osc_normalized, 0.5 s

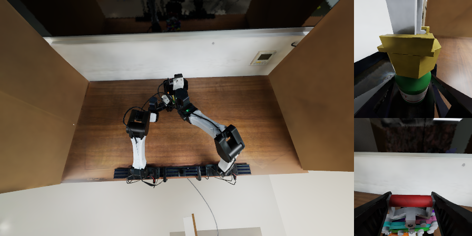R 507 25 315, 99 10 -2, 10 -99 1, 76. L 500 34 70, 49 -85 -18, -87 -50 -1, 66. Camera 28 26 910, 37 0 -93, -4 -100 -1

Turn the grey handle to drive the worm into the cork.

[0.002, 0.008, -0.002, -0.008, 0.007, -0.545, 0.26, 0.000, 0.000, 0.000, 0.000, 0.000, 0.000, 0.48]
